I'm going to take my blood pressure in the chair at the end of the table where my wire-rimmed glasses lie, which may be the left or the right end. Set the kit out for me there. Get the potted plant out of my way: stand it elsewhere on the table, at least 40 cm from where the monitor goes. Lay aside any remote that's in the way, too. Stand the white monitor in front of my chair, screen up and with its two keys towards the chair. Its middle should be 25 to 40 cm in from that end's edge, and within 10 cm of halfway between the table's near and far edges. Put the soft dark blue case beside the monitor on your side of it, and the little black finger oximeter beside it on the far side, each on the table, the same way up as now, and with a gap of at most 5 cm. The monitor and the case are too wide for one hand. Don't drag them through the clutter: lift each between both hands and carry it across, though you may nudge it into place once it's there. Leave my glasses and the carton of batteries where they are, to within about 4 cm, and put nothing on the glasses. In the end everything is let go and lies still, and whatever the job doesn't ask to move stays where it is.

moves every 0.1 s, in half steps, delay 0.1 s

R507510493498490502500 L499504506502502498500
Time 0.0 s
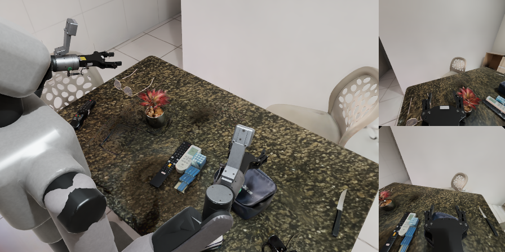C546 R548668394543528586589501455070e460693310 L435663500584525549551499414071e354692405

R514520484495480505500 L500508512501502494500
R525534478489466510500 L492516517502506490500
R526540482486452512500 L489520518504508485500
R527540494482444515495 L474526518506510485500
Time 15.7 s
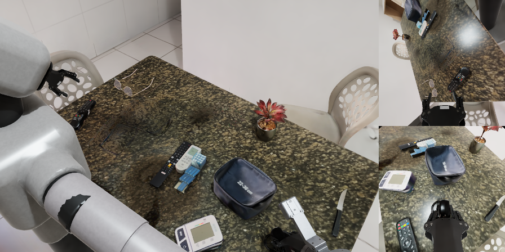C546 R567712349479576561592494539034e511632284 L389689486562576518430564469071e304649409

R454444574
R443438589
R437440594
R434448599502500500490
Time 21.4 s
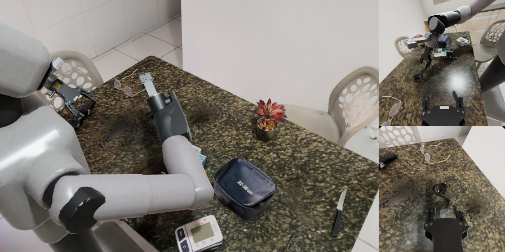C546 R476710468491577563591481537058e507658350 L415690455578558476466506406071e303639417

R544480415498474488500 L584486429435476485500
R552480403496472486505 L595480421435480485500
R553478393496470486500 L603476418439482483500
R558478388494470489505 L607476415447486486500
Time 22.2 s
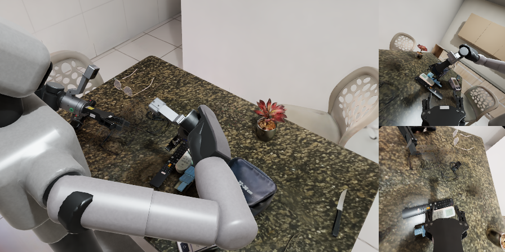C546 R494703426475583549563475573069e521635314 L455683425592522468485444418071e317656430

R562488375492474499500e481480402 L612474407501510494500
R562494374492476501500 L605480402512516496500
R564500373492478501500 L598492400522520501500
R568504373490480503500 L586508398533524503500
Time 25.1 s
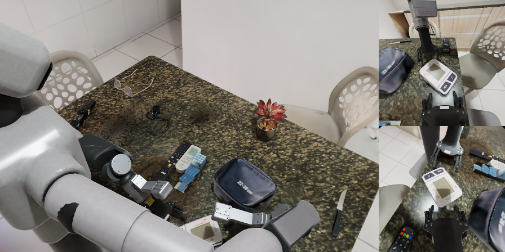C546 R529725350449584521525491596069e515625291 L496725357564567464446506416071e387686426

R472504502 L518504483
R470496504 L520494485
R473492506 L521492491
R482484505 L512484496
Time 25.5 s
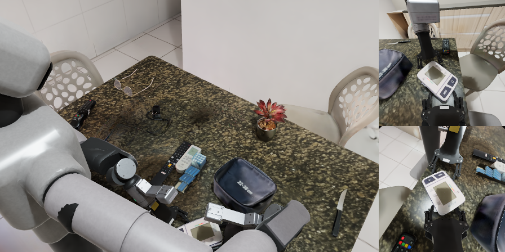C546 R524725351450584520525492597069e514625289 L499726354564568463446506416071e390686424

R490476501 L508474501
R492456503 L509446503e514490510
R493438505 L509426503e520488511
R497426507 L511414504
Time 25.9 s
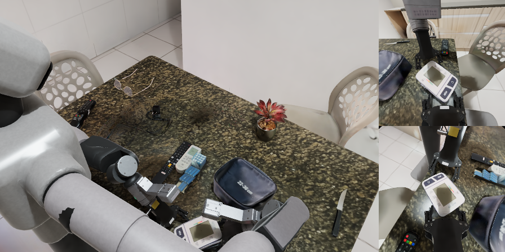C546 R523717350449584519525493597070e512624285 L499719354562569463445505416071e393686424

R497426505 L510412502
R497454505 L510442502
R495484505 L510470502
R492496503 L509488503
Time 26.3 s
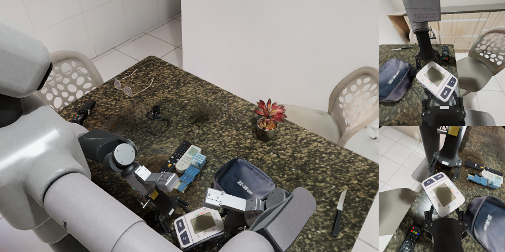C546 R524708351450584520525492596070e510623282 L499709354563569463445505416071e395684425

R492498503 L509488503
R492498503 L509488503
R492498503 L507490503
R492498503 L507490503
R492498503 L507490503
R492498503 L507490503
R492498503 L509490503
R492498503 L507490503
R492498503 L507490503
R492498503 L507490503
R483498519503502506500 L499488520497502496500
R473498534504504512500 L492488540497506496500
R458498559507508517500 L478488568500510498500
R448498574507512521500 L470486585500514498500
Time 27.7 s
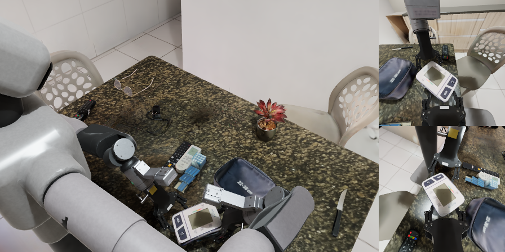C546 R520708356446580524530492595070e512623284 L496709361561569460441505419071e391680433

R445496581509514521500 L467486594502516498500e457434605
R445496581509512521500 L465488594502516498500e454428596
R443496581509512521500 L463488594504516497500
R443498579509512519500 L463490592504516499500
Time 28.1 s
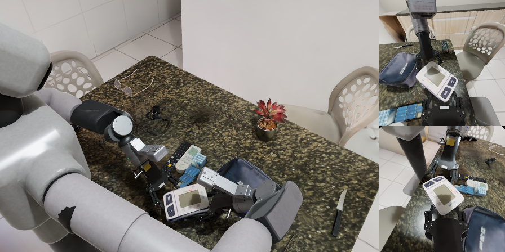C546 R511708373439571535542491590071e515624289 L488709379555569454433505426071e382668451

R443498577509514517500 L463492592504518501500
R443498579509514517500 L463494592505518503500
R441496581509514517500 L463494592505518503500
R441496580508514515500 L463496592507518503500
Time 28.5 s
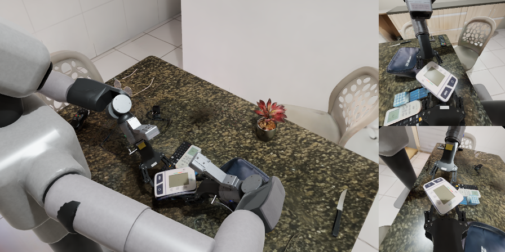C546 R502708388436562546553492584071e517626295 L480708398547572449423505436071e373656461

R441496580510516513500 L463496592509518503500e466460519
R441494580510516511500 L463496592509518505500e472468514
R443494579508516511500 L465494590507518505500
R443494581510516511500 L465494592509518505500
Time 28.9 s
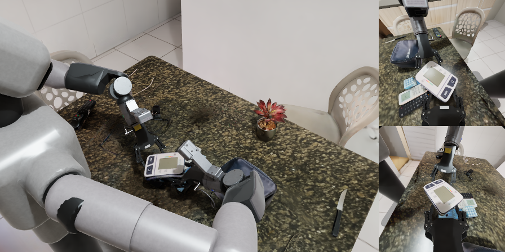C546 R492708404439555558565492576071e519629300 L472708417537577448415506447071e367648465

R441494581509516509500e506530529 L463496590511520506500
R439494582507518507500e504534530 L463496590511520506500
R439494582507518507500 L465496590511520506500
R437492582507518507500 L465498588513520506500
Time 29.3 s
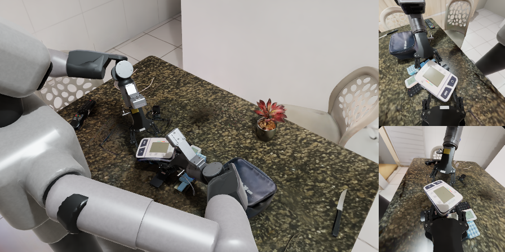C546 R483709420446549568575491566071e520634307 L464708436526582450408506461071e366641467

R440492584505518503500 L465498590515520506500
R438490584502518502500 L465496588515520506500
R436488584502520502500 L465496588517522506500e511460508
R436488584504520501500e491550560 L465498588517522504500e513456508
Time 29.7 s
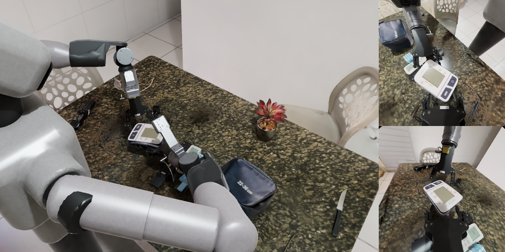C546 R472709437457549576585492553071e520640318 L457709455516589457403506475071e367636468

R436488586504520501500e485558563 L465496588519522505500
R436488588505522503500 L465498588521522505500
R434492589505522503500 L466500586523524503500
R437492590504522501500 L466502586523524503500
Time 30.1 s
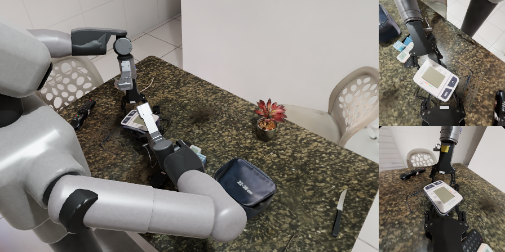C546 R461710453471548583592491538071e517650331 L450709474508595470400506492071e369629469

R448516572502516502500 L473526565516518502500
R460538558502512502500e453558553 L481548547512514500500
R476552532500508500500e461554526 L490562518506508501500e520498499
R486554514 L496562499e524496500
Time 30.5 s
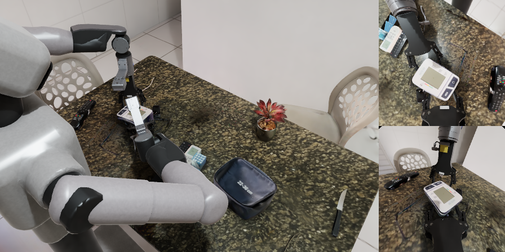C546 R454717464479549585595491528071e510659343 L445717487505598480400506502071e371628469

R493538505 L501544494
R497526505 L501530494
R498518500 L500518500
R499516496 L495510507
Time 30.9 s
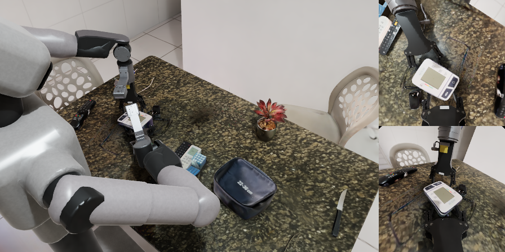C546 R454724465480548586596491528071e507663343 L444723487504598480400505503071e374627469

R506512483 L496504517e516488500
R506506473 L498502527e522484499
R505502479 L499498522
R501502492 L499498508
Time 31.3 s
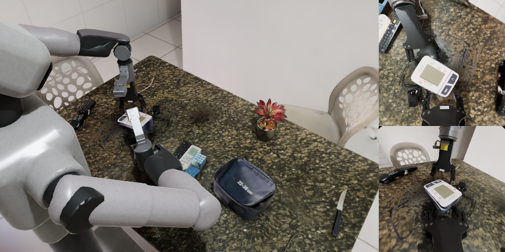C546 R455725462480548585596491528071e508663342 L444724491504598480400505504071e377626469

hold
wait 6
R501480496 L499482504
R501462492 L499464508
R507444493500498500500 L504448512
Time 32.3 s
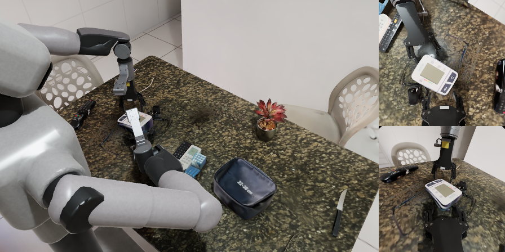C546 R455722460479548585596491528071e509661340 L444721491504598479400505503071e377625469

R511438490498498498500 L507442509500498498500
R539444474491494493500 L527446488495494497500e508462499
R562452456484488490500 L542452468493488497500e518460497
R596454441482488485500e540436431 L557462449494486499500
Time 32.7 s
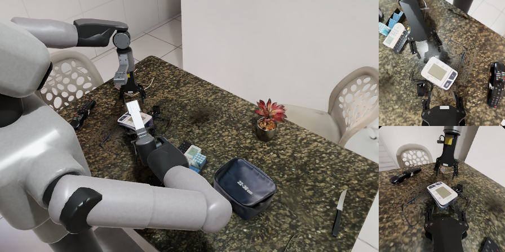C546 R460713454476555580593491535071e515653333 L448710489507597476400507497071e377620469

R609450433482486485500e533434422 L565468436490484498500
R615450430482486485500 L570476425487484496500
R619450432481488483500 L572482425487482496500
R617446432483488482500 L573488422485478494500
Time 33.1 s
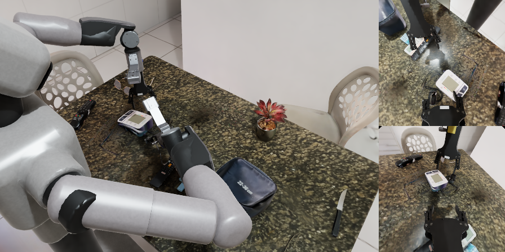C546 R480705439473569567587488547071e520640320 L462705475513594469402508483071e381617468

R615446432483488482500 L573492420483476492500
R617450432485488484500e497460440 L571496419483476492500e520502497
R619452432487490484500e493472442 L571498417483476492500e520506497
R619460428488492486500 L569502417483476492500
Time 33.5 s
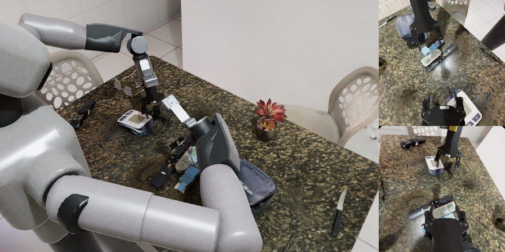C546 R502697423475580555580485558071e521630308 L477703460525589462408510463071e385618468

R617464428490490485500 L570504415480474491500
R621474428490492485500 L572506412480474491500
R620480426492494485500 L572506411480474491500
R618492426492496487500 L571506409480476491500
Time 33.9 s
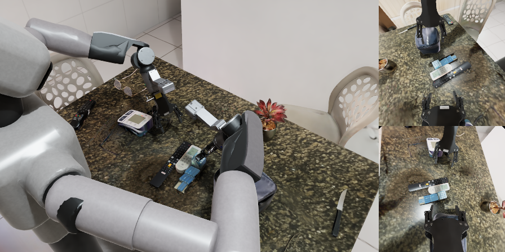C546 R524692408478586546573483567071e519625300 L492704444539581457418510443071e389624467

R618500424492496489500 L571506409480478491500e523560491
R616512424494496489500e493508481 L572506411482480490500e528566486
R616518424497496490500e494512487 L571504409480480491500
R610532423495498495500 L571504409483482492500
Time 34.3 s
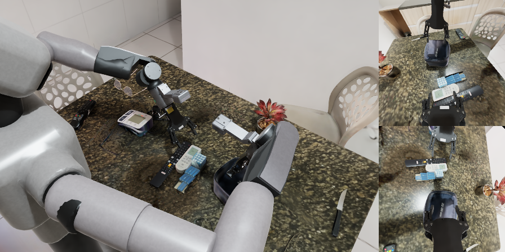C546 R546694393483589541567480571071e518625297 L507705427552573455430507429071e394633464

R610540423495500493500 L570504411485484494500
R601542430497500494500 L565504420487488496500
R591544434497500496500 L562504428491490495500e543550463
R568536452 L547502447493492497500e532542469
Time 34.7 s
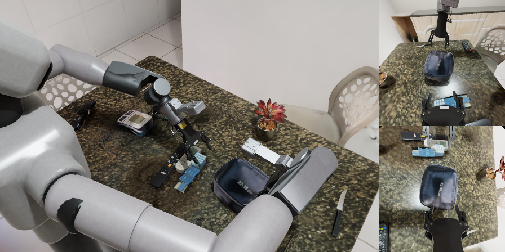C546 R567701378486591540565478573071e518627298 L520706412559567456437504422071e402641459

R548528467498502498500 L530502457493494497500
R522514487 L516500484
R508506497 L505500493
hold
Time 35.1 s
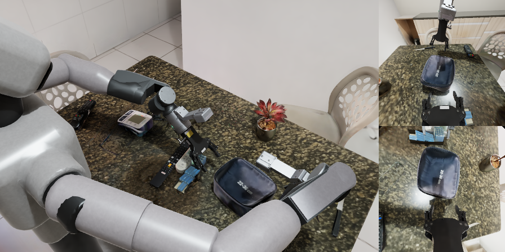C546 R573705374487591539565478573071e519628301 L524706407561565455439503421071e406646456

hold
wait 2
R496518499 L501520494
R491538495 L502540488
R486558498 L504562483
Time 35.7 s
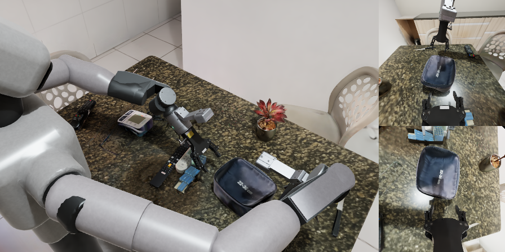C546 R572708374488591539565478572071e519629301 L524709406562565456440503420071e407647454

R486568502 L506570487
R485554506 L508556489
R485538506 L508540489
R484516513 L514516486
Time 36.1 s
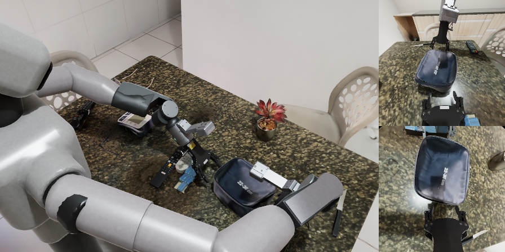C546 R570718375488591539565478572071e519631302 L527719404562565456440503420071e410651450

R478504517 L516504484
R477494520 L520494483
R475492520 L518490485e516506484
R480484517 L512480488e507504491
